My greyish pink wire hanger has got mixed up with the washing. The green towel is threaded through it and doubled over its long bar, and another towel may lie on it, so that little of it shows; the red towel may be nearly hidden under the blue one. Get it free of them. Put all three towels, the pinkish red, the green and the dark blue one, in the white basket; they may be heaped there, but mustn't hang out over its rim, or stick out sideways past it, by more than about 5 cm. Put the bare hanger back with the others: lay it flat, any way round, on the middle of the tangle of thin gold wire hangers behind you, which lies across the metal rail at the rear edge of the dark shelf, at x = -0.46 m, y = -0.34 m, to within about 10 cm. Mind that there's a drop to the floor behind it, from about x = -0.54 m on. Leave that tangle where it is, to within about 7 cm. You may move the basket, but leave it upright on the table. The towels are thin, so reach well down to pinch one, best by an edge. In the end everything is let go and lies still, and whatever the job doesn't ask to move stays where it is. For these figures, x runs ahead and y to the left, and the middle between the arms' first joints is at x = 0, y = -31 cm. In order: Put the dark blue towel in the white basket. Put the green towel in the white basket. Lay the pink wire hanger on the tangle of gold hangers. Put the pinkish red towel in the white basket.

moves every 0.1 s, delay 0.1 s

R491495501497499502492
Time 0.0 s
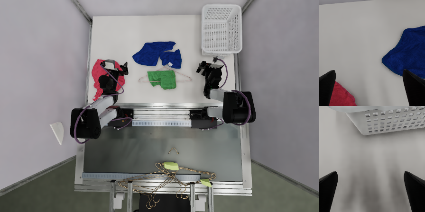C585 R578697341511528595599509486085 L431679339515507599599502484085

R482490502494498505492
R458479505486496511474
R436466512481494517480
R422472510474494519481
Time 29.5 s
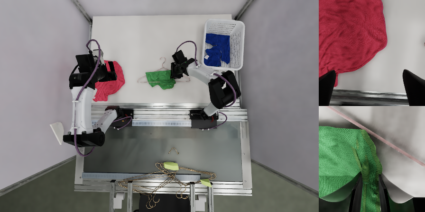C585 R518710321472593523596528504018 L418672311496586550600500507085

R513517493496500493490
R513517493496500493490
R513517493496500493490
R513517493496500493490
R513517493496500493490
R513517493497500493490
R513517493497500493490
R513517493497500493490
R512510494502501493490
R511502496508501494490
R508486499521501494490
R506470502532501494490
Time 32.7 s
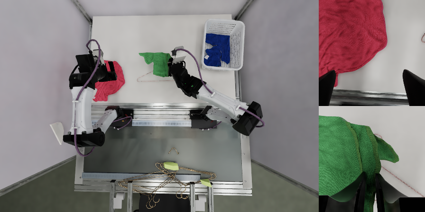C585 R511664328473538588596514523011 L418672311496586550600500507085

hold
R499504501
R499503501
R499503501
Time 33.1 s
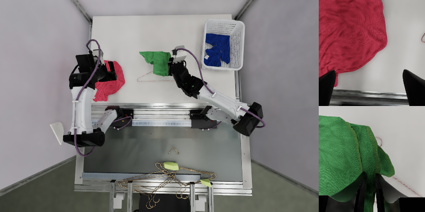C585 R511663328473537589596514523011 L418672311496586550600500507085

R499503500
R499503500
R499503500
R499503500
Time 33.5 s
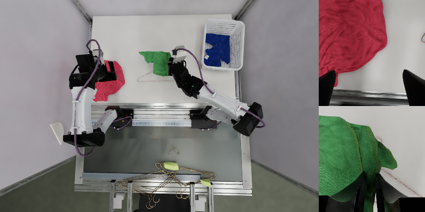C585 R511663328473537589596514523011 L418672311496586550600500507085

R499503500
R499502500
hold
hold
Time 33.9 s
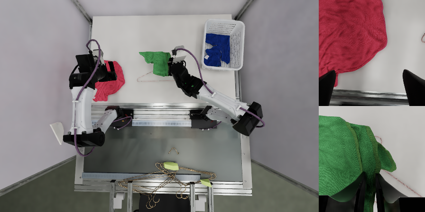C585 R511663328473538589596513523011 L418672311496586550600500507085

hold
hold
hold
hold
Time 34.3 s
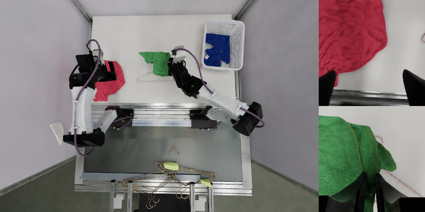C585 R511663328473538588596513524011 L418672311496586550600500507085

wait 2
R510494502499506502490
R520488505497511504490
R543475510493524508490
R564463515490535512490
R580456515488543514490 L513503500498507501485
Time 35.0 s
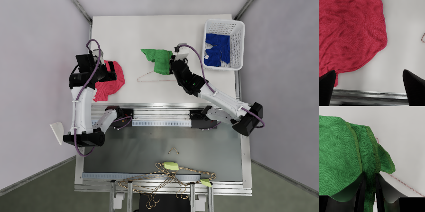C585 R515660331480541589597518514011 L418672311496586550600500507085

R588457511486546515490 L525507500496514502485
R594470506484548515490 L551516500493530504460
R597483503481549515490 L571523499490542506470
R596501502480548514490 L583528498489550508474
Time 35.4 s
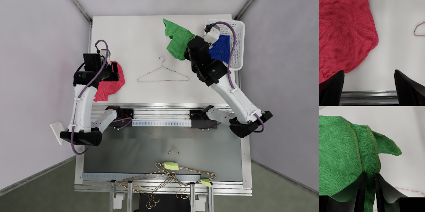C585 R539641340510546588588537470011 L427674311503589546599501490052

R592513500480547515490 L586529499490552509493
R587519497482545516490 L587526502493553509500
R583519496484544518490 L589521506495554507500
R579518498486542519490 L593516510496554504500
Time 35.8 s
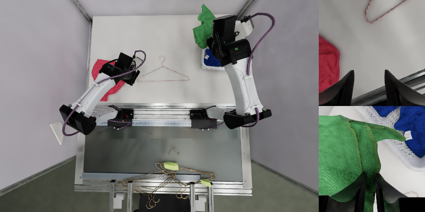C585 R569639345540562568556542428011 L453687308513596524579505439036

R576519498488541519490 L595515511496555503500
R565528497487537517490 L590518508496552503500
R555536495486533516490 L585521504495550503500
R537551492484525513490 L569526501495542502500
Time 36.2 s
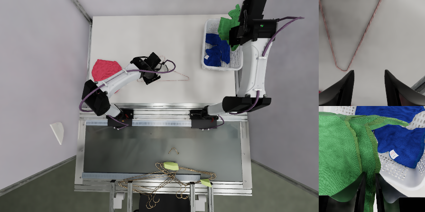C585 R594643350552574542514542410011 L481695311515598509537503407036

R526562490484518511490 L557529499495534502500
R513573488484511509490 L535526496496523501500
R506582487484507507490 L524520497498514500500
R502581491487504505490 L515507497499508498500
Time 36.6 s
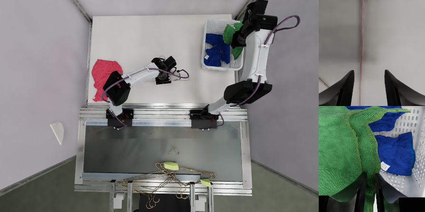C585 R603660350550584522493529405011 L496707312512599500507499400036

R502575495491503503490 L513498499500505497500
R502565497495502501490 L511496499500504497500
R502560496497501501490 L510496498500504497500
R501552494496501501490 L510496498499503497500
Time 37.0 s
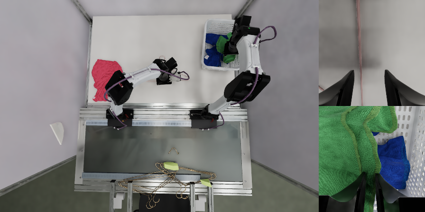C585 R603681349547587515491522403010 L497708312512599500504499400036

R502541494 L510495498499503497500
R503526494498501499530 L509496498499503498500
R503518492497502499530 L506496498
R503512489496502499527 L501499498
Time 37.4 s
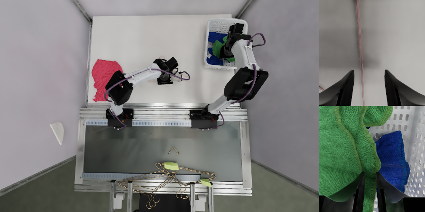C585 R603691351546587516491523403025 L500707312514599500502500400036

R502510488495502499500 L498501497
R502511486494502500500 L497501498
R502511485494502500500 L497501499
R502511486494501500500 L498500499
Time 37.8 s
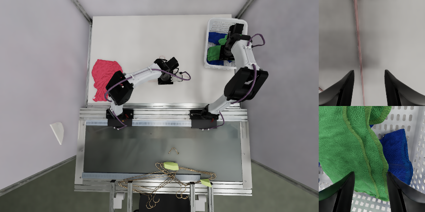C585 R603691351547587517491524403040 L501707312515599500501499400036

R501509487494501499500 L498500500
R501505491496501499500
R501502493497500499500
R501501495
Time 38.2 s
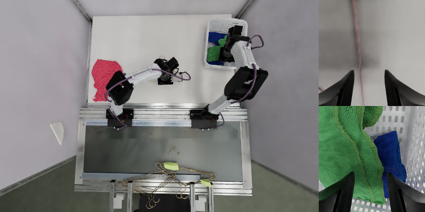C585 R604693349547587514490521403040 L500707312514599499501499400036

R500500497
hold
hold
hold
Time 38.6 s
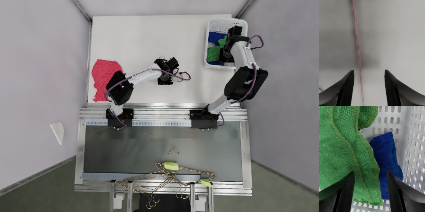C585 R604694348547587512490519402040 L500707312514599499501499400036

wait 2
R499490501 L500502506
R497483501500498500500 L500505512
R492464503501492500509 L500509513
R489445507502487500509 L499512513
R483433510504480500510 L498513509
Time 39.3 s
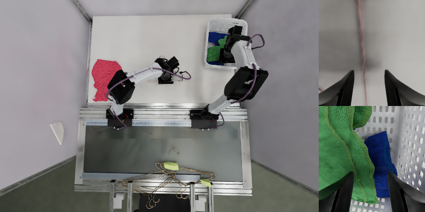C585 R604692346547588510491516402045 L501709313513599499500499400036

R476428509504474501500 L500512506
R469432505503467502500 L502511505
R465438504501461503500 L502512504
R468452503501464503500 L501515503
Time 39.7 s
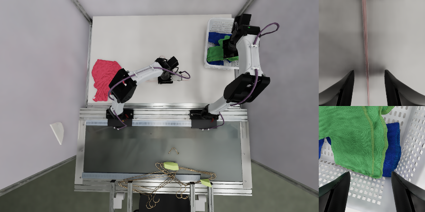C585 R600674349545587521513517402051 L500712314513599498500498400036

R471462503501468503500 L499517501
R479474501502478503500 L497515500500499499464
R484479503503485503500 L497515500500499499464
R488481504505491503500 L496515500500499500476
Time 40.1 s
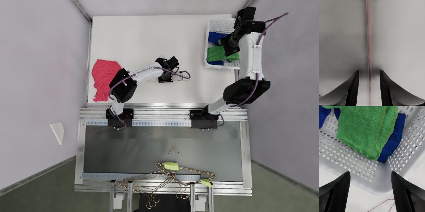C585 R594668349537589528537513408051 L501712315514599499500499400013

R490481506506494503500 L495515501
R490480507507495502500 L495514501
R491480508508496502500 L495514500
R492482507507497502500 L495514500
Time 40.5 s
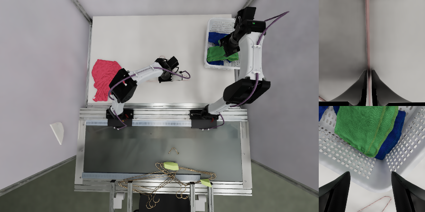C585 R593667348535589529540513409051 L501712315515599499501499400003

R495487505506498502500 L495514500
R497494504503499501500 L495514500
R499500503 L495514500
R501503503 L495514500
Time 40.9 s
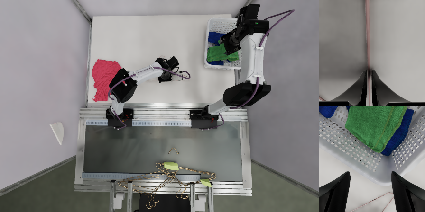C585 R591662349533588534542519411051 L501712315515599499501499400003

R501503503 L495514500
R501503503 L495514500
R501503502 L495514500
R501503502 L495514500
R501503501 L495514500
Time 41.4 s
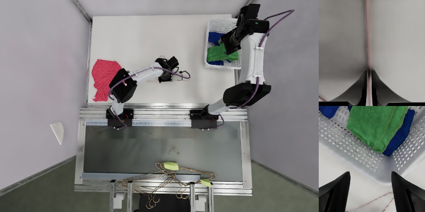C585 R591662350533588535542519412051 L501712315515599499501499400003

R501503501 L495514500
R501503501 L495514500
R501503501 L495514500
R501503501 L495514501
R501501500 L495514500
L495514500
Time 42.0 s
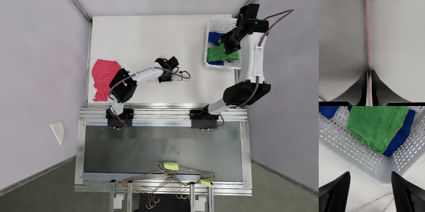C585 R591663350533588534542519411051 L501712315515599499501499400003

L495514500
L495514500
L496506497
L496499494
L494483482500504501497
L492468471500507501497
L485456452501515500497
L480445439501522499497
L474444428502531497497
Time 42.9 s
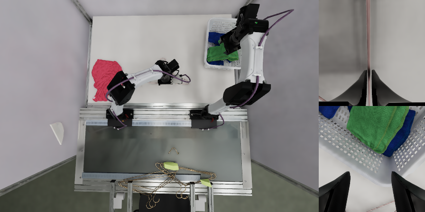C585 R591663350533588534542519411051 L500707307512599496493497400003

L469449424501536498497
L464459419501540499497
L461466417500542501497
R488501497501498500500 L461472421500543501497
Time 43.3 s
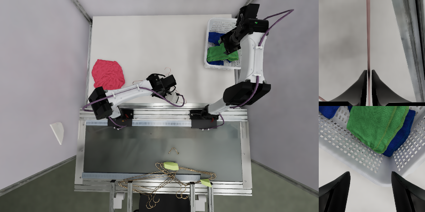C585 R591663350533588534542519411051 L493692283513599493458500409003

R475503495502495500500 L462475427499543501497
R450506490503489501500 L465482436500544501497
R431507485504486502500 L466488443500545501497
R418505482506483502500 L469495451500546502497
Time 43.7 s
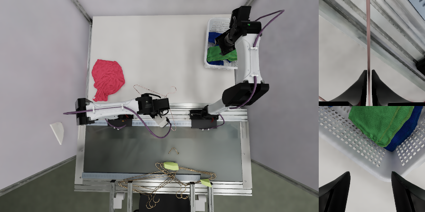C585 R582665349530588536550518415051 L485683259510599488422500437003

R413504482508483503500 L473498456500547502497
R412508483508483504500 L479500461500547501497
R413512483507484504500 L484502462500548501497
R414514485507485505500 L488502463499547500497
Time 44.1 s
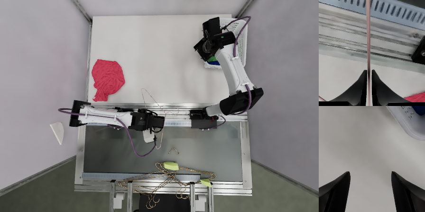C585 R554667343518587546568523430051 L479682243502599486402499480003

R414516486507485505500 L492503463499545500497
R417518487506485505500 L498505456499544500497
R419521488505486505500 L504507448499544501497
R418527489503485504500 L512508434499543500497
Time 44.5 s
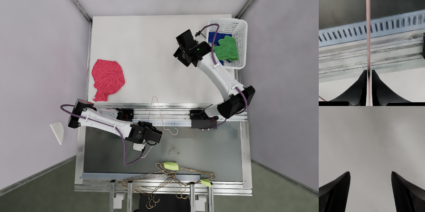C585 R525670337503584555580530448051 L477683231494599487403497526003

R416528488503484504500 L518508425497541498497
R412525488504483505500 L522510416496538498497
R408517490505483507500 L525512412496536497497
R408511493506483508500 L526513408495535497497
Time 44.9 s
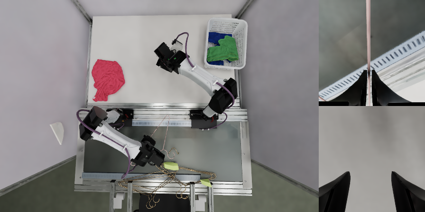C585 R499680331492584554589531466051 L481688208486599493423494564003

R411510493505483509500 L525514407495534497497
R411512491504482508500 L522514410495532498497
R409515488503480507500 L519515413496530499497
R406516485503478507500 L512517425498526500497
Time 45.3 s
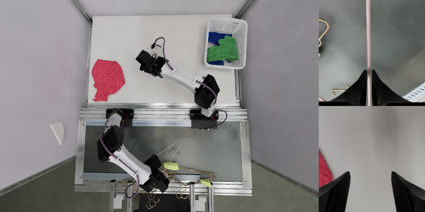C585 R472685329477580556591538483051 L490695178486599494449498586003

R406518482502477507500 L507518434500522501497
R414520481502478506500 L501519453501517502497
R420521482501480505500 L498519466502512502497
R436525485500484503500 L495514485502508502497
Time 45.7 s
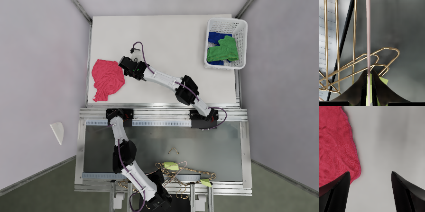C585 R443691325462576552590543503051 L495703155487599495468501595003

R449528485499487502500 L494513495502504503497
R471529486498491499500 L493512501502503503497
R485527488497494498500 L494512502502502503497
R494516490497496498500 L494512502502502503497
